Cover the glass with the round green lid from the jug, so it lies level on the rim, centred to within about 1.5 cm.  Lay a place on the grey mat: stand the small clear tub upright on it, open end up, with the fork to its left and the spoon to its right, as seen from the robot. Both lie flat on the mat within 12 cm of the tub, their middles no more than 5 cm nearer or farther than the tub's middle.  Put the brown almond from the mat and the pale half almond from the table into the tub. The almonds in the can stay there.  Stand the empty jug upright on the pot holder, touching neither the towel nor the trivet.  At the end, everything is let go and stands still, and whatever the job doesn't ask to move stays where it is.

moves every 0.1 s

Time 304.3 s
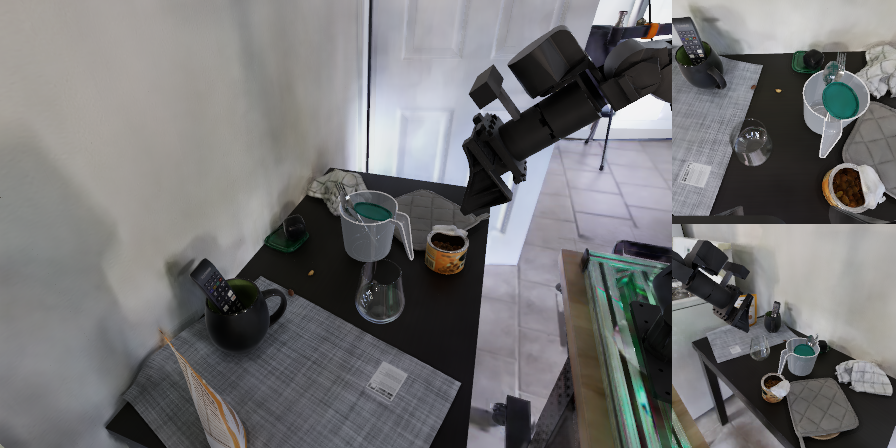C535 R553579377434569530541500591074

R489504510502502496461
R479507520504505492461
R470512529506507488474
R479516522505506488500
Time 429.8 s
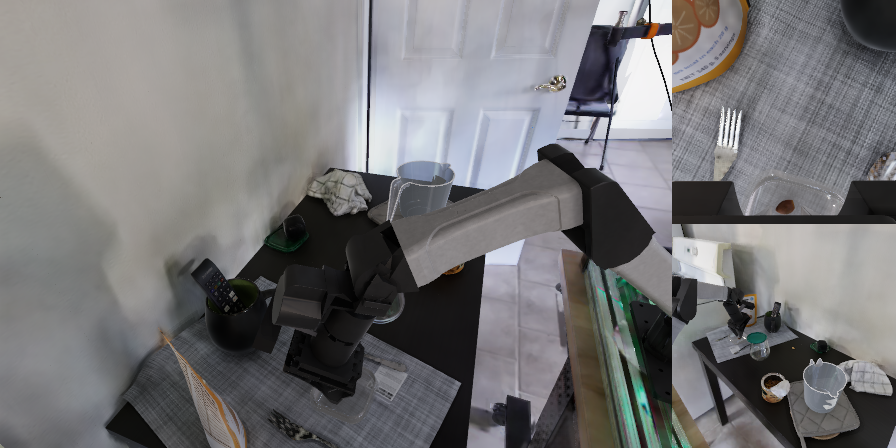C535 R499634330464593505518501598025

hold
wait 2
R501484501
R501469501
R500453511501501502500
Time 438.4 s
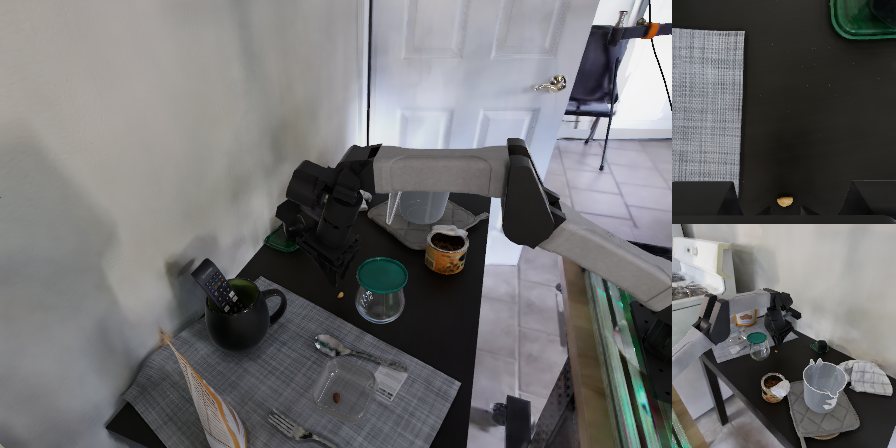C535 R500630387473595518556501583025

R503515498498500497500
R503516497497500496500
R502513498498500497500
R500509499
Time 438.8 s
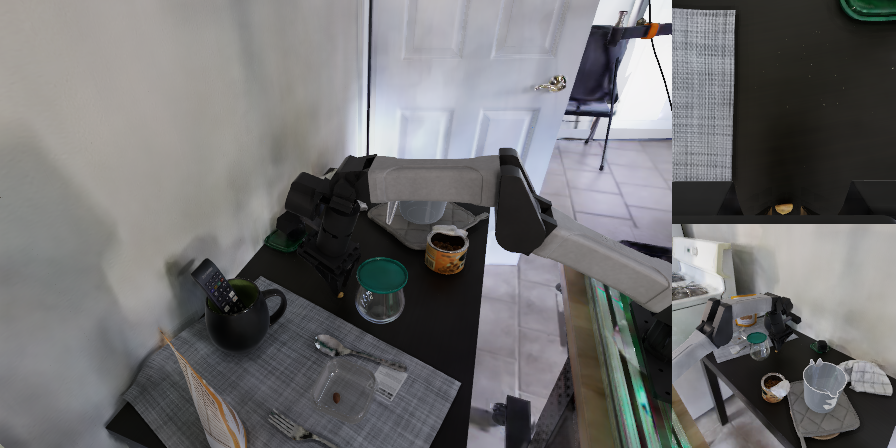C535 R501635386477596516556499583025

R500503499
R498502499
R498505500
R497506500
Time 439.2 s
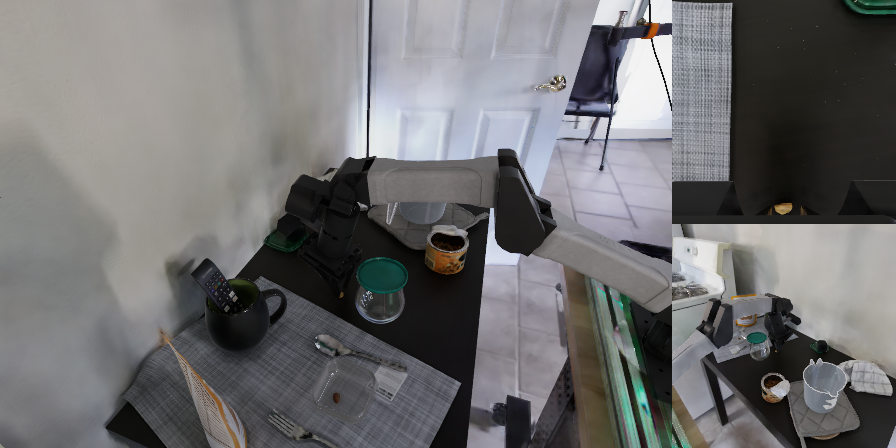C535 R502636386478596516557499582025

R496507500
R495506501
R495504501
R495504500
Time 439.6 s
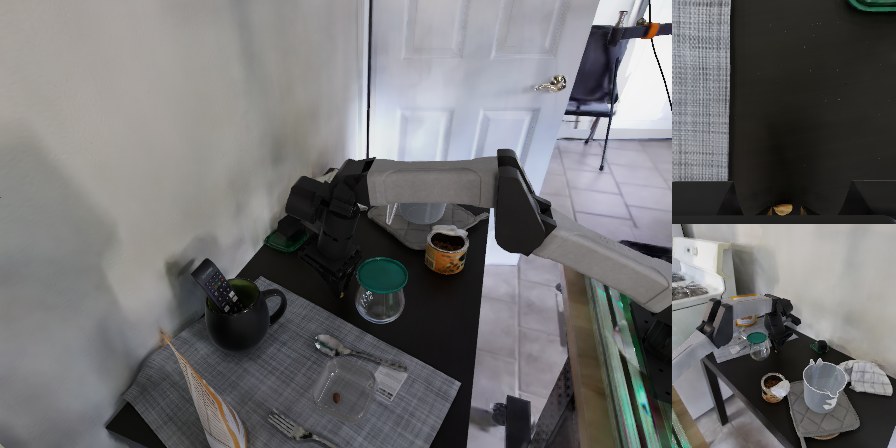C535 R502637386478596516557499582025

R496504500
R496504500
R496503500
R496500500
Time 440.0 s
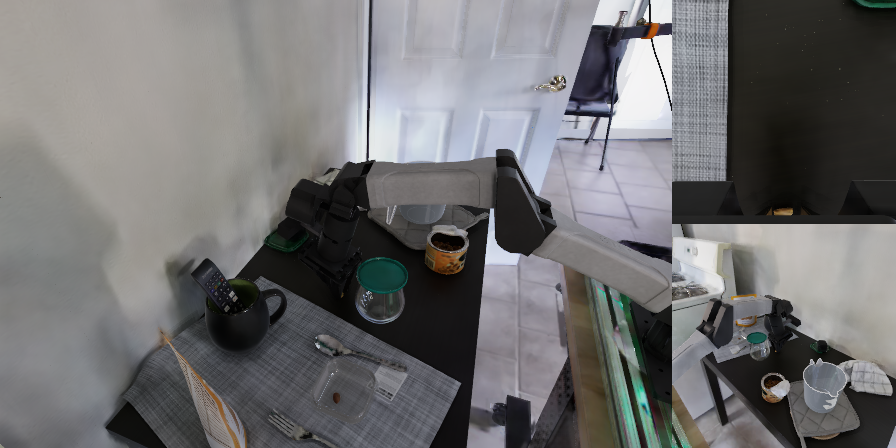C535 R502638386479596516557499582025

R496499500
R496499500
R496499500499499502495
R496499500499499502495
R496499500499500502490
R498500500500500501492
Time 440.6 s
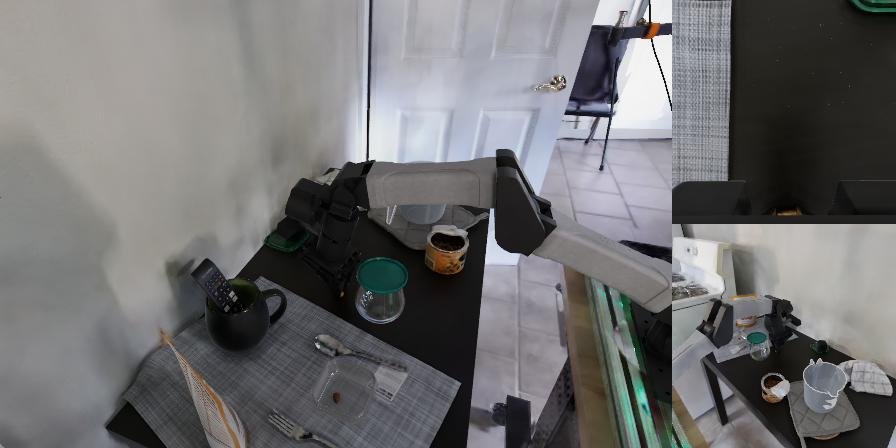C535 R501638386477596516557500583015

R499500500500500501492
R499500500500500500494
R501500500499500500495
R501499500499500500495
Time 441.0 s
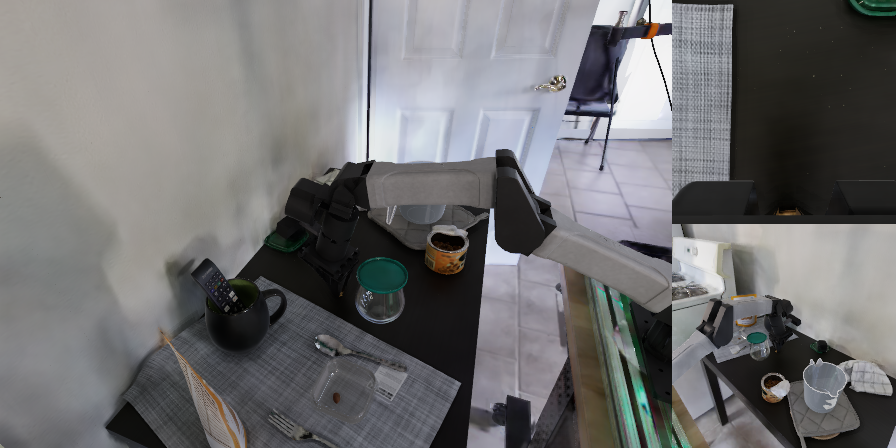C535 R500638386477596516556500583013

R501500499499500500505
hold
hold
hold
R497488500502499503500
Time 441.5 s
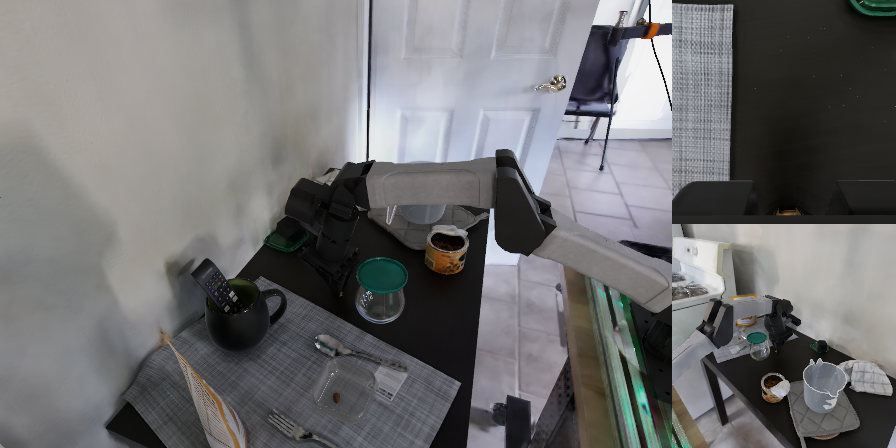C535 R500638386476596516556500583013

R494476501504498506500
R490463501506496509500
R486450501507496512500
R479434490508493516500
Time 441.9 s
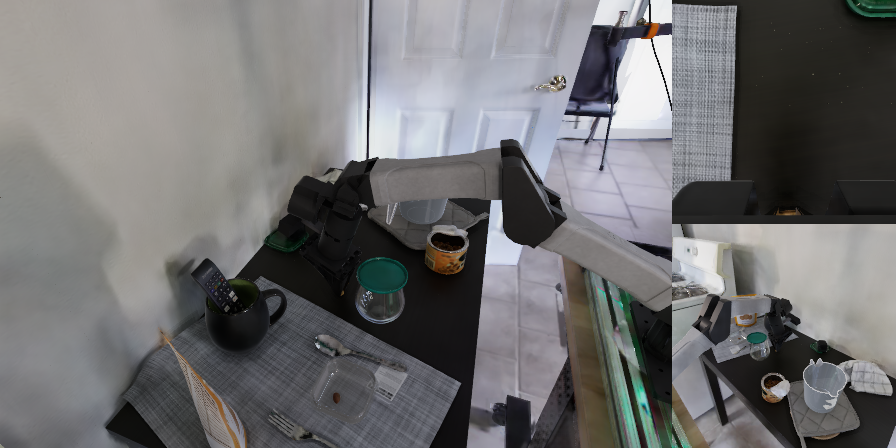C535 R501635386474595517555501583013

R473422478509490519500
R476434480508492516500
R479440469507490514500
R486448462506490510500
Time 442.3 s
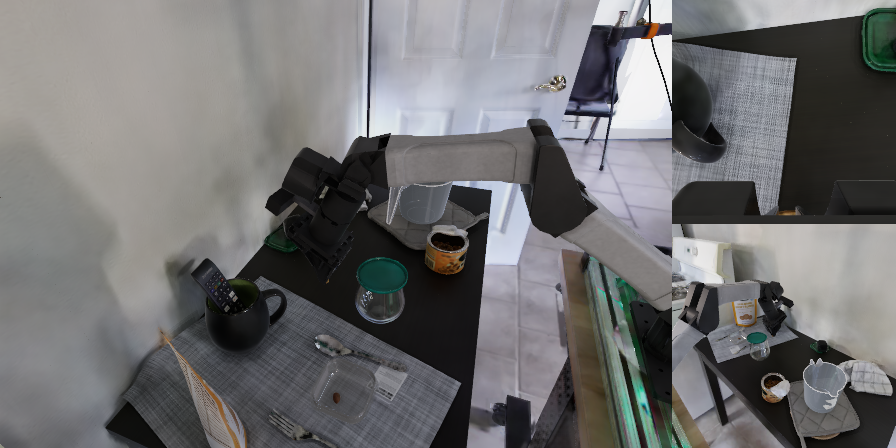C535 R494620377459590518547504588013

R497460458504490505500
R502465455503490502500
R507469457503491500500
R511475460502492498500
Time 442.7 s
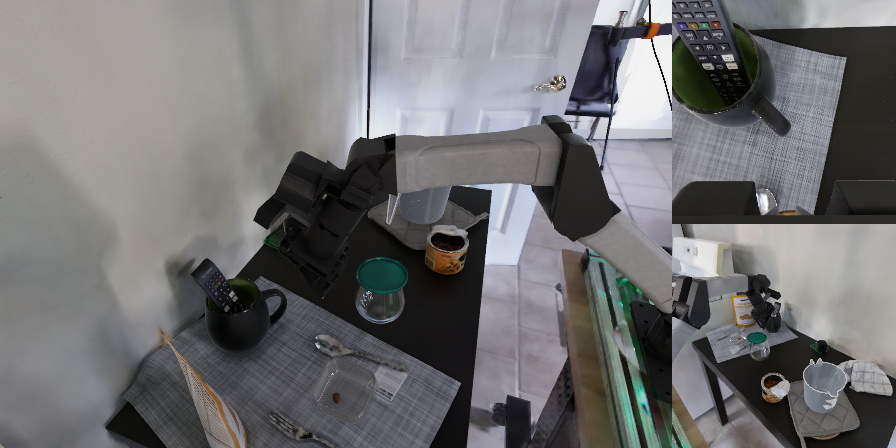C535 R493615361456589514537504593013

R516480461502493495500
R519483460501494494500
R520489461501493494500
R518494462501493495500
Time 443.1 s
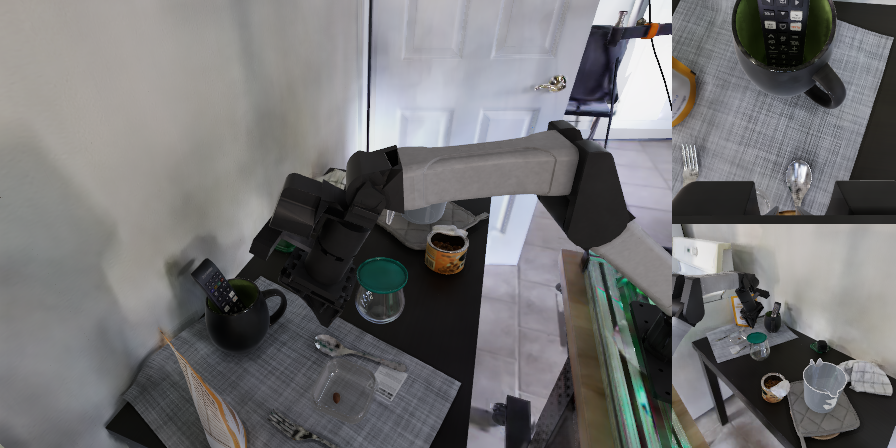C535 R497617347462592509528502596013

R518498464501494496500
R514505469501494498500
R509508474501495501500
R502507479501495504500
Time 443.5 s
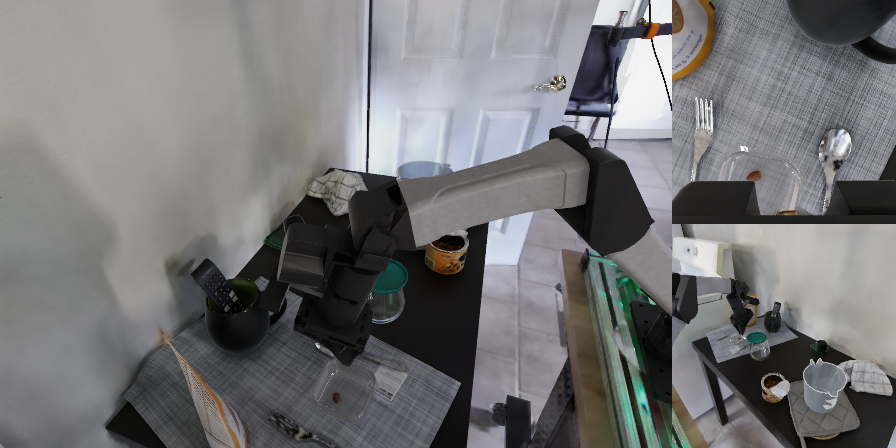C535 R504626337471596506521500598013

R494498487501497507500
R489494492501498509500
R486492496501499510500
R488492497501499509500
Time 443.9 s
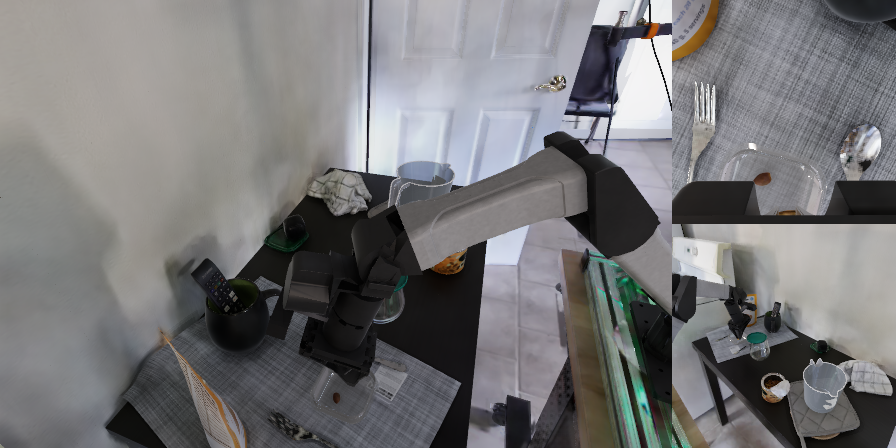C535 R505633334471596506519500598013

R489491497501499508500
R489489497501499508500
R489488498501499508500
R490488499502499507500
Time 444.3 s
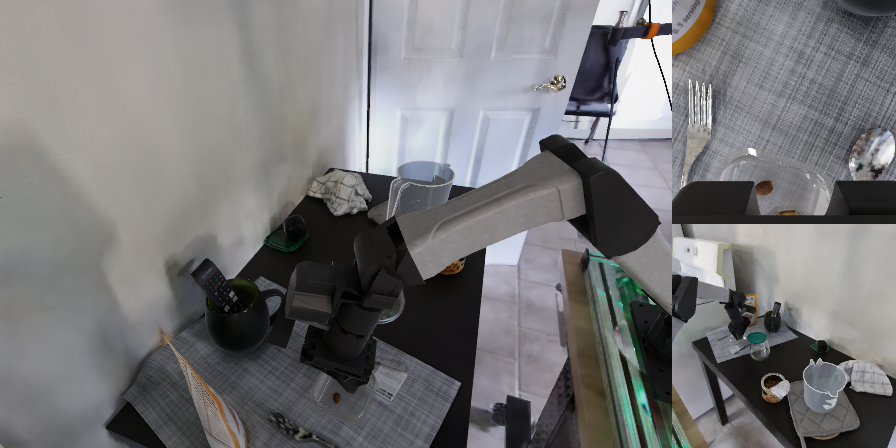C535 R505636334470595505519501598013

R490488499502499506500
R490488499502499506500
R491489499501500506500
R493490500502500505500
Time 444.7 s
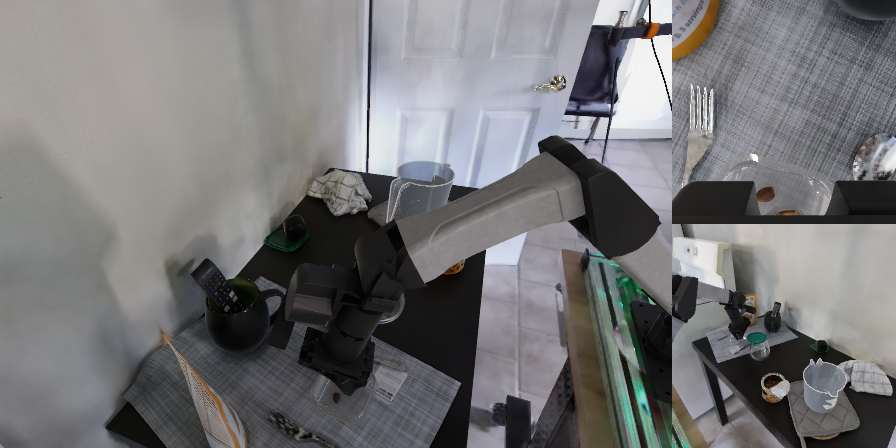C535 R504637333468594505518501598013

R495488500502500504500
R495488500502500504500
R495488500502499504500
R495488500502499504500
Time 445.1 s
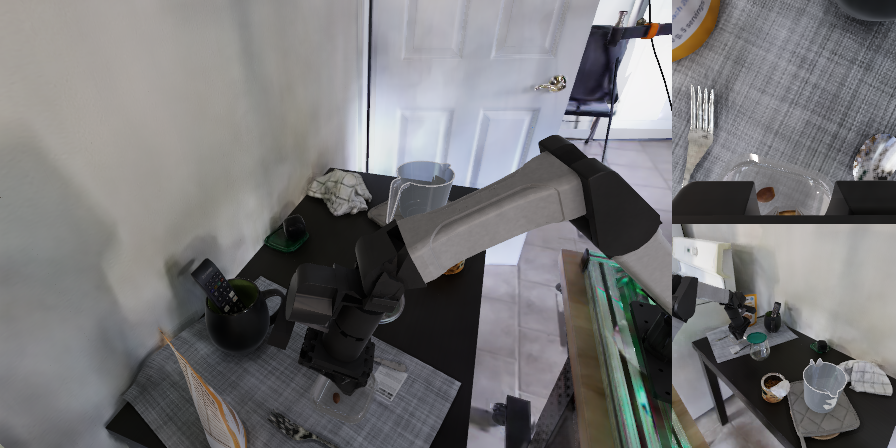C535 R503637333467594505518501598013

R495489500501499503500
R496489500501500503500
R496489501
R497490502
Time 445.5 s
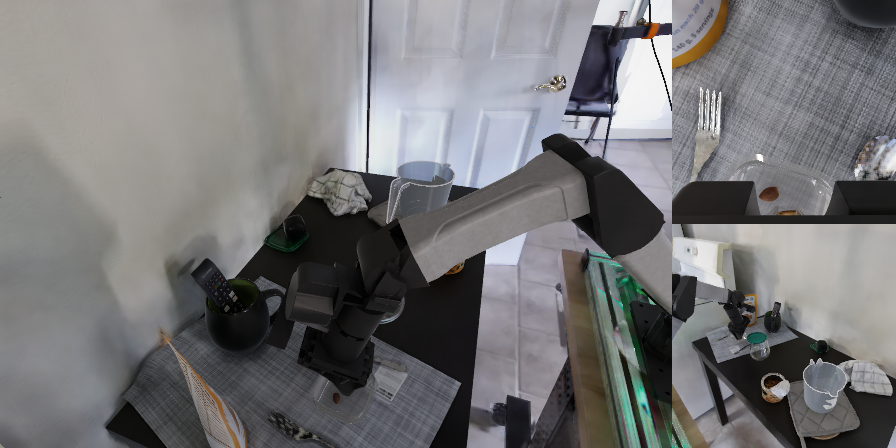C535 R503635333465594505518501598013

R498493502
R499497502
hold
R500502501
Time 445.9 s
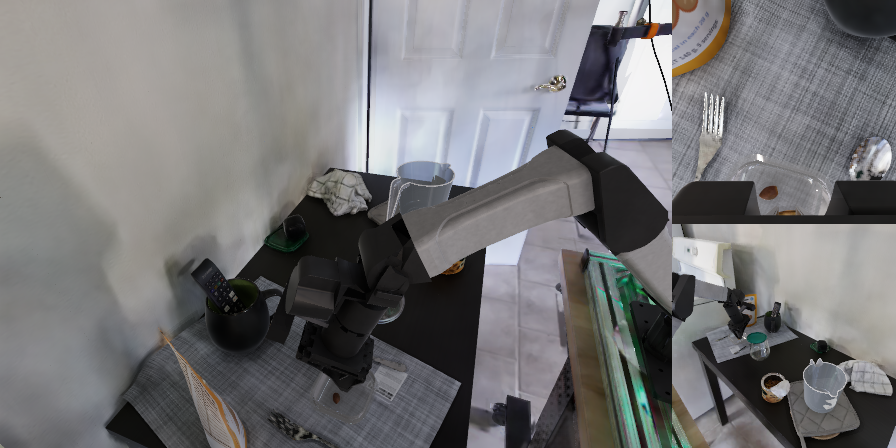C535 R502634333464593506518501598013

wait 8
R500501500500500499514
R500501500500500499514
R500502500500500499511
R503504500
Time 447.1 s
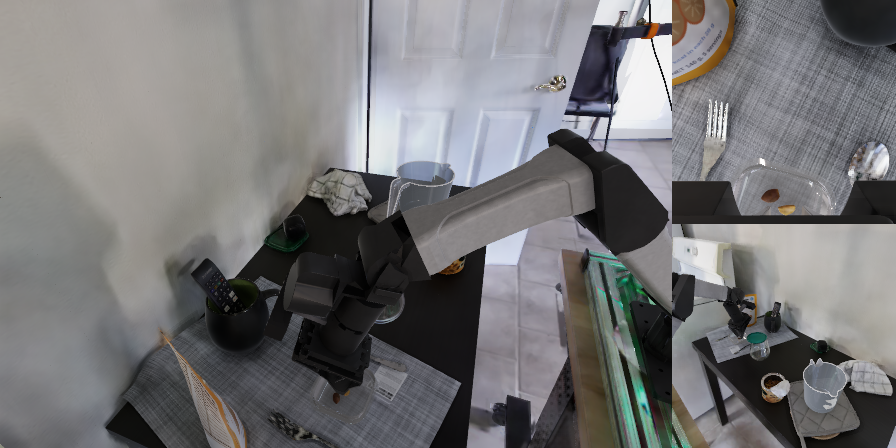C535 R501632333463593506518501598026

R504506500
R504506500
R504506500
R503495500
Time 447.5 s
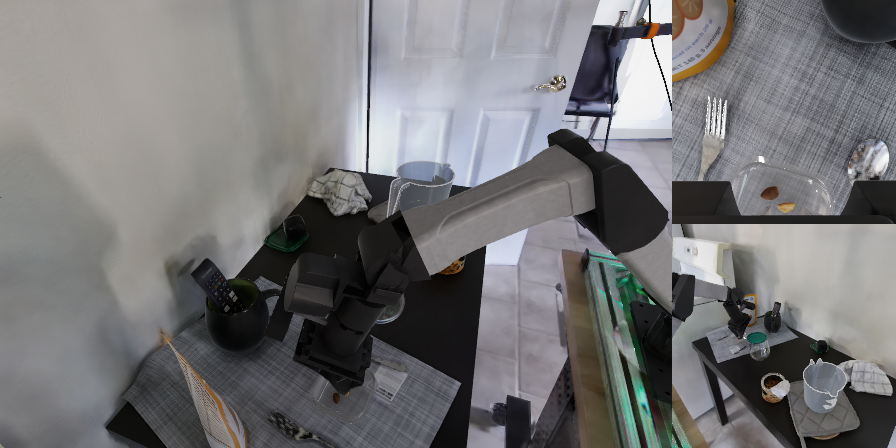C535 R502633333464593506518501598026

R502484500
R502471500
R502462500
R511456498
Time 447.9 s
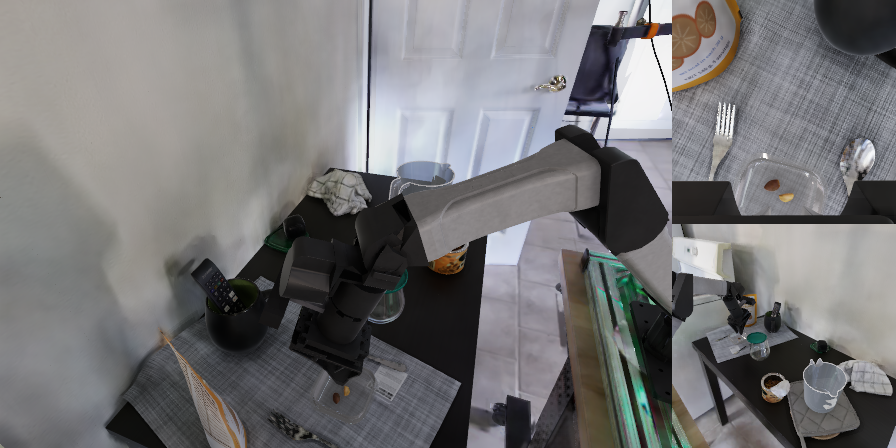C535 R501625333464593506518501598026

R519450497500502498500
R530444495500503498500
R535434491499504499500
R538427489499506501500
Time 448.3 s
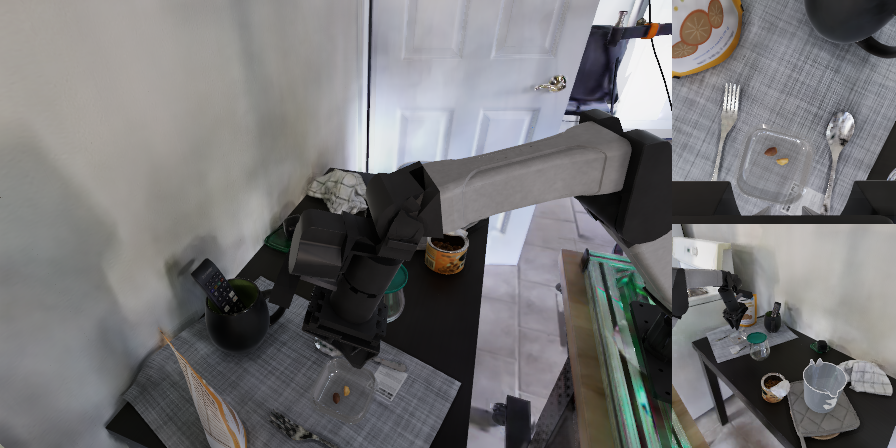C535 R509614332469595507519500598026

R540428488499507501500
R529448492499506501500
R519469496499504501500
R511486499499503500500
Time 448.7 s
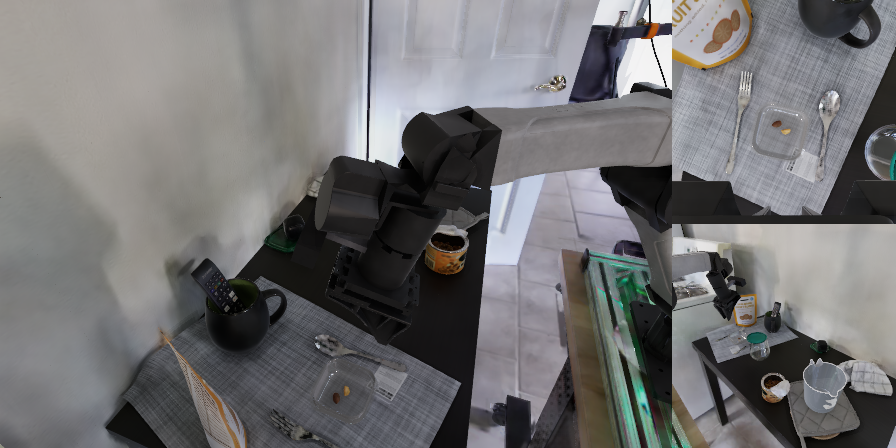C535 R516600330468595507522500598026

R507493500
R505492500
R503492499500503502500
R502492500
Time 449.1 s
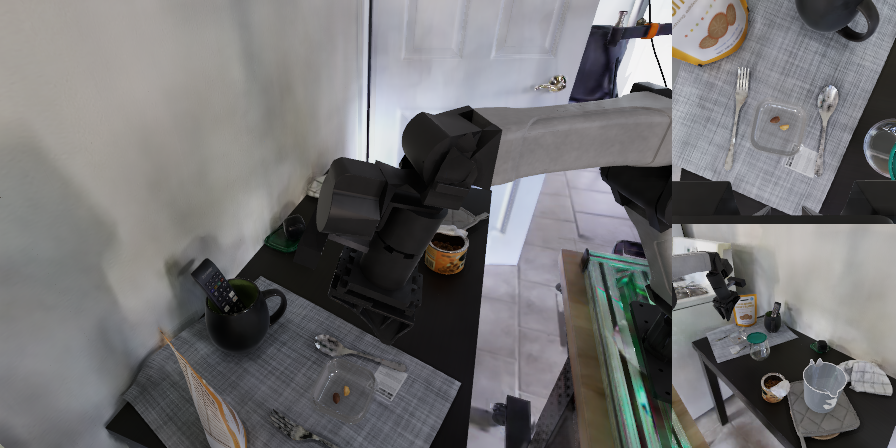C535 R517600330470595507524500597026

R502492500
R501493499
R500496499
hold
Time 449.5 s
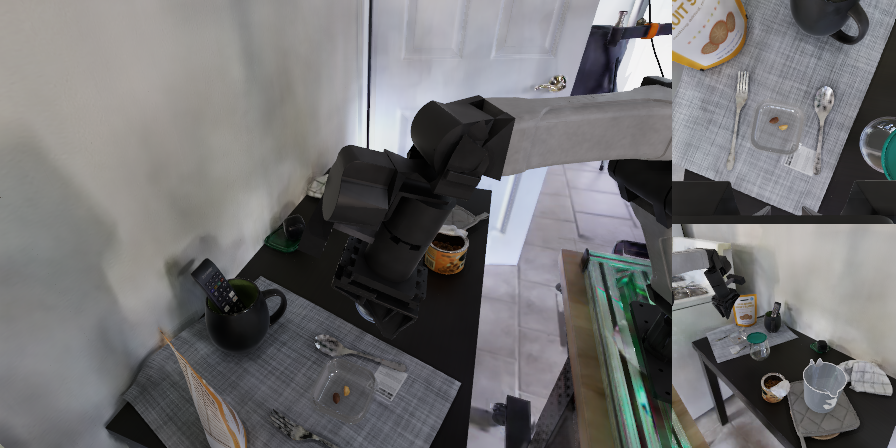C535 R517597330468594508525501597026

R499503499
R499503499
R499503500
R498502500
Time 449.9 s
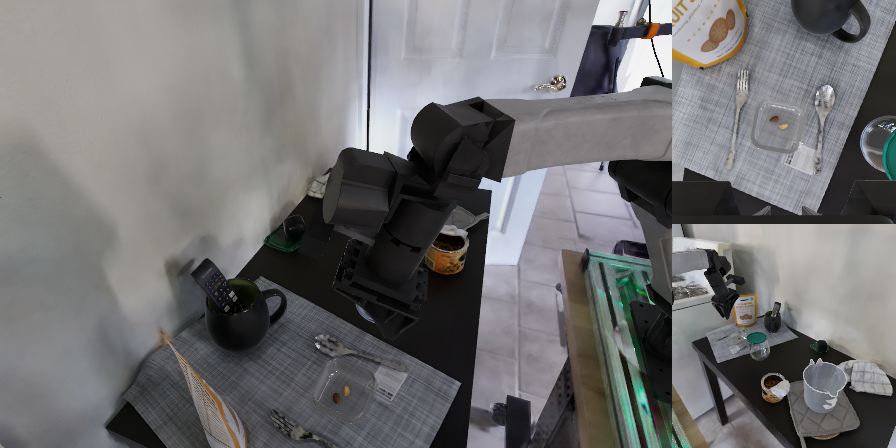C535 R518598330468594508525500597026

R498501500
R497500500
R498500500
R498500500
hold
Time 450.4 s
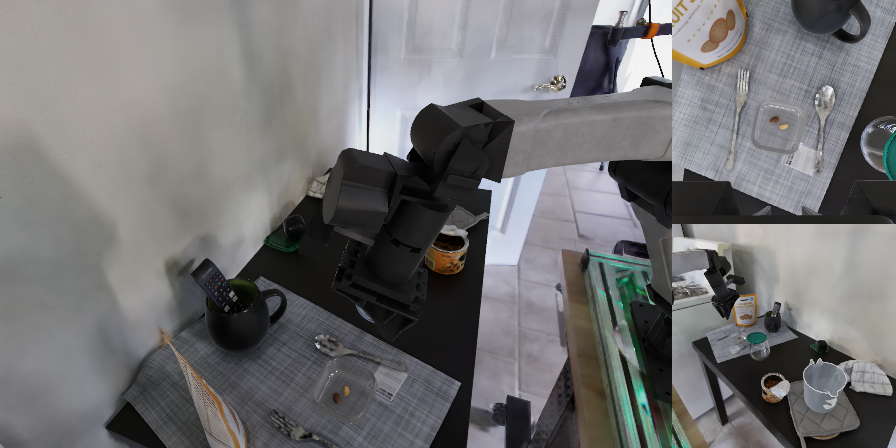C535 R517598330468594508525500597026

hold
hold
hold
hold
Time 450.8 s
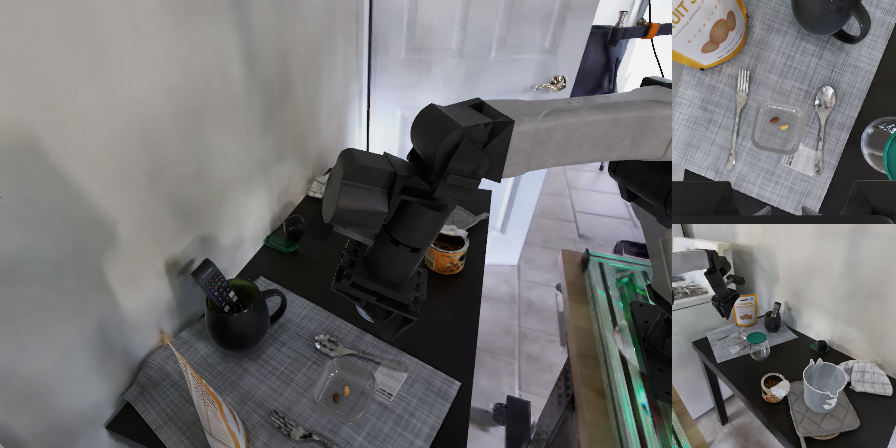C535 R517598330468594508525500597026

hold
hold
hold
hold
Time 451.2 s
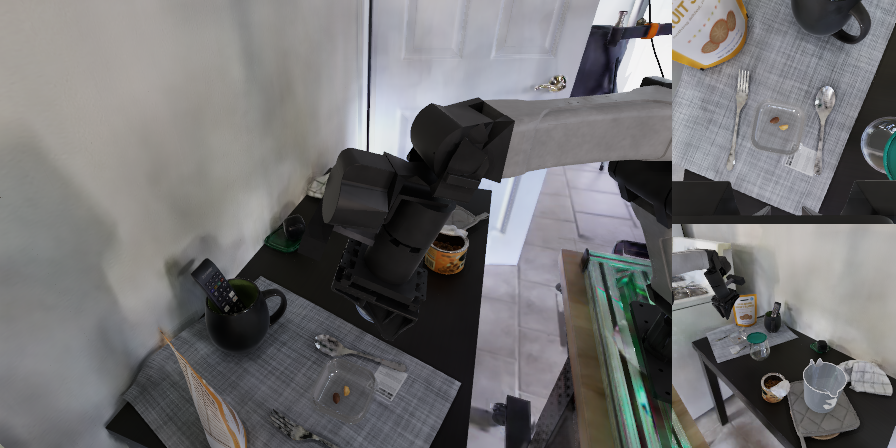C535 R517598330468594508525500597026

hold
hold
hold
hold
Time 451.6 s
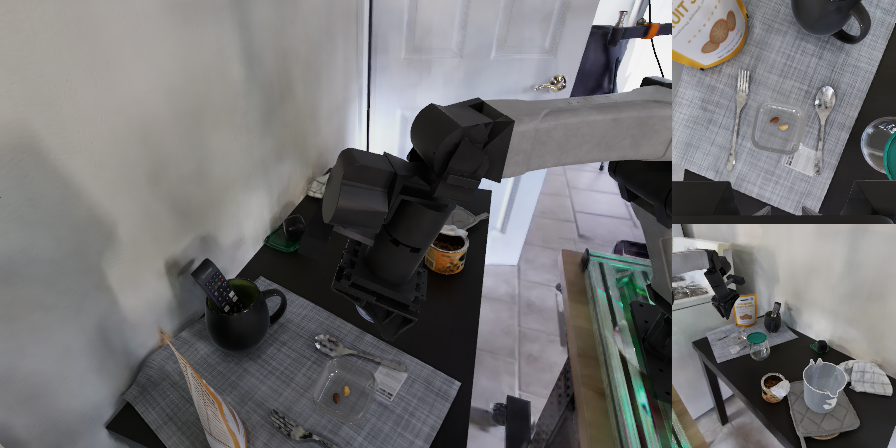C535 R517598330468594508525500597026

done
